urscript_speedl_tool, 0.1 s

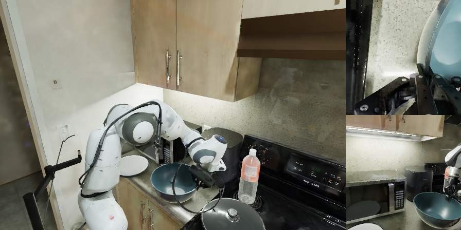R 135 732 863, -25 95 16, -78 -30 55, 6. Camera 858, 0 33 94, 100 0 0

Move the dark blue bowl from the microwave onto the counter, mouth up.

speedl(in_tool([0.000, -0.006, 0.019, 0.00, 0.00, 0.00]), a=5)
rq_move(254)
